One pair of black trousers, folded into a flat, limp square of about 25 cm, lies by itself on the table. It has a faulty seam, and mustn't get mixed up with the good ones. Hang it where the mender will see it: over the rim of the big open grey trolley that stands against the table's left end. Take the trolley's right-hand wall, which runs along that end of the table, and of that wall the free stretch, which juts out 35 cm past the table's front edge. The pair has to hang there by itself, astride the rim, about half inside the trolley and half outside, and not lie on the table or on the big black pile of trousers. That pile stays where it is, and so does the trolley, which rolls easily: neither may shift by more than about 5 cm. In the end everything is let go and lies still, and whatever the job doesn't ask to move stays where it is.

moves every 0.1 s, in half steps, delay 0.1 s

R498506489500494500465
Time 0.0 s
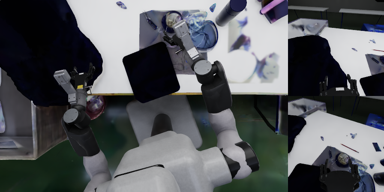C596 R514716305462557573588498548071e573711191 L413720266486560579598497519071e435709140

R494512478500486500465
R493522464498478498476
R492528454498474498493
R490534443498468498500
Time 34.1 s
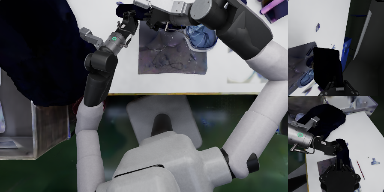C596 R488677304436574521531500595009e594655251 L480691313539555574493422562013e427691200

L502496500502500500488
hold
hold
hold
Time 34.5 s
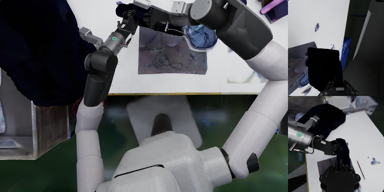C596 R488678304436574521531500595009e594655251 L480691313538554575493421561013e428691200

hold
hold
hold
hold
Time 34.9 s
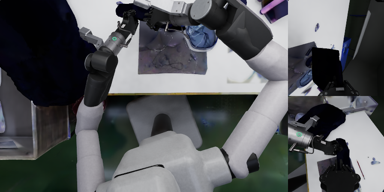C596 R488678304436574521531500595009e594655251 L480691313538554575493421561013e428691200

hold
hold
hold
hold
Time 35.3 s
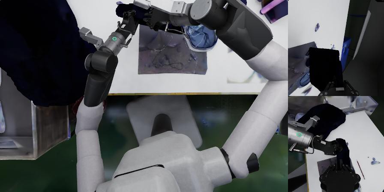C596 R488678304436574521531500595009e594655251 L480691313538554575493421561013e427691200

hold
hold
hold
hold
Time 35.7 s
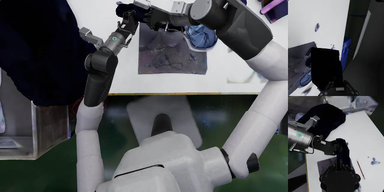C596 R488678304436574521531500595009e594655251 L480691313538554575493421561013e427691200

hold
hold
hold
hold
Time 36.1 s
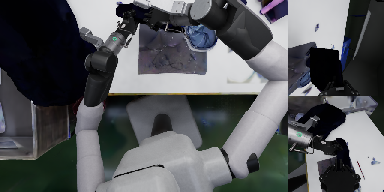C596 R488678304436574521531500595009e594655251 L480691313538554575493421561013e427691200

hold
hold
hold
R500500500500500500526
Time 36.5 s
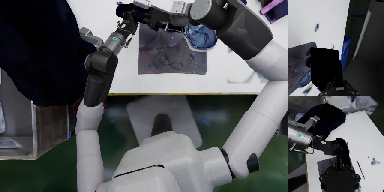C596 R488678304436574521531500595009e594655251 L480691313538554575493421561013e428691200

R500500500500500500526
R500500500500500500520
R500500500500500500505
hold
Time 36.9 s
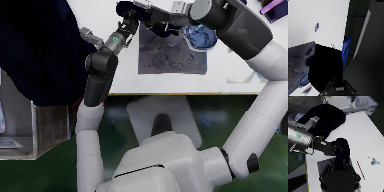C596 R488678304436574521531500595033e594655251 L480691313539554575493421561013e428691200

hold
hold
R522492494 L490496500500498500490
R543482486 L482494497504496503490
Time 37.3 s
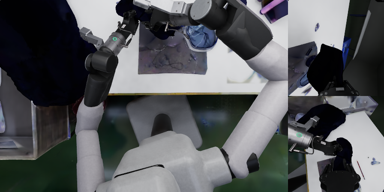C596 R489678303436574520530500595033e596654249 L480691313538554575493421561013e427692199

R566472484 L463488491507492505490
R575466482 L452482487511488508490
R570466485e555456455 L430474483514482511490
R561468489e547458458 L421470479516480513490
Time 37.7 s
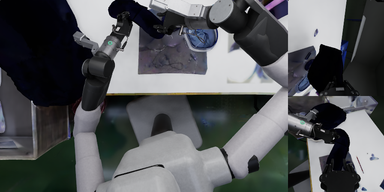C596 R501672299436574520530501595033e605650243 L471687310529551581492417555013e423693195

R546478494 L405466474519478516490
R531482496 L398462471521476516490
R515492497 L392464467521474516490e468516441
R508494501 L393468463521476516490e473516438
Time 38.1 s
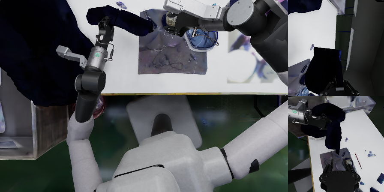C596 R508670297436574520531500595033e610646238 L450680305509540591494409541013e415694186

R502496502 L394474460519476516490
R502496502 L392478457517476516490
Re505486497 L392480455512474510490
Re505484497 L391482453509470506490
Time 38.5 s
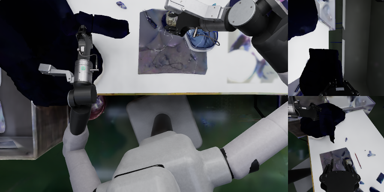C596 R508670297436574520530500595033e610645238 L429675297490529595497404529013e410696174

R503496505 L393482451507470503490e493508452
L396484450507470503490e499510453
L394486447506472503490
L394488445506472503490
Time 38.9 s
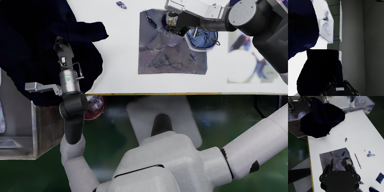C596 R508669297436574521531499595033e611644237 L408672288470524592494403524013e408697164

L392488445506472503490
L395490443506472503490
L395490440507472503490e507506454
Re503486496 L398490438507472505490e512510456
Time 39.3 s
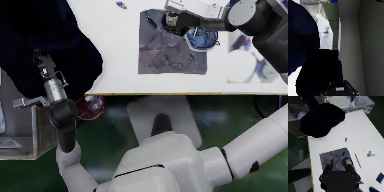C596 R508669297436574521531500595033e611643237 L387669277453520586491402518013e406697155

Re503484496 L400494434506472503490
R504496503 L401494432506472503490
L402492428505472505490
L406496425504472503490
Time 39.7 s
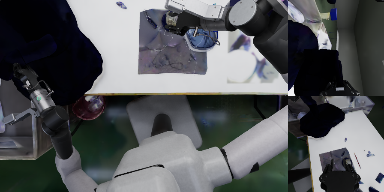C596 R508669298436574521531499595033e611642237 L368668264437516576490401512013e408698147

R500504498 L409498422502472502490e515506466
L410498418500472502490e518506471
L414504415500474500490
L417504413500474502490
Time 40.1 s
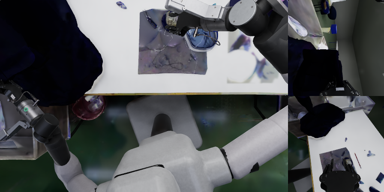C596 R508669297436574521531500595033e611642237 L350668248424515563488401509013e411698140

L419506411500474502490
L422506408500472502490
Re502486498 L424508404500472500490
Re502486498 L428510405498470500490e523510486
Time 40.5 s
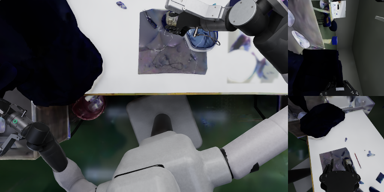C596 R508670297436574520531500595033e611641237 L335670230414515549487401507013e414699134

R502496502 L431514401500468502490e526514493
L435520404500468500490
R498504498 L439526401500470500490
L444528400498472502490
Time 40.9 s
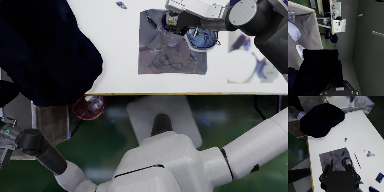C596 R509669298436574521531500595033e611640236 L322674211405515529486401504013e419701132

L453540395498470502490
L461544395500468500490e541520500
L473546407500470500490e540520505
L480544421500472500490
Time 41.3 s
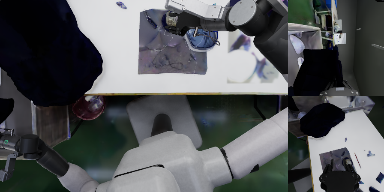C596 R508669297436574521531500595033e611640236 L314682191401515509485401501013e424703130

L484534436500478500490
Re502488498 L486530444498482500490
Re503486496 L490518457498486502490
R504496503 L494514468500490502490e514508511
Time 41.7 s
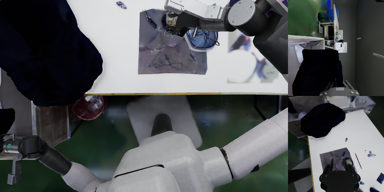C596 R508669297436574521531500595033e612639236 L311689180401515496485401500013e428705131

L497504483e510508510
L497498495
R502504498 L498492500
L498492500
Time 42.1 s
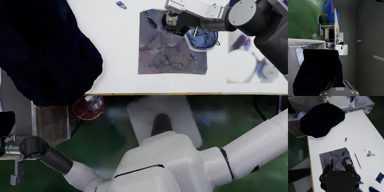C596 R508669297436574521531499595033e612639236 L311691178401515494485401499013e430706132

L498492500
L498492500
L500494500
L500496500
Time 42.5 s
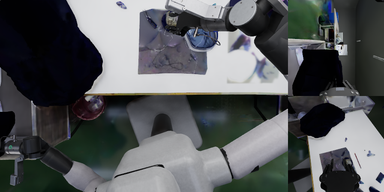C596 R508669297436574521531500595033e612638236 L311690178401515493485401499013e430706132

hold
hold
hold
L506516499
L515534497
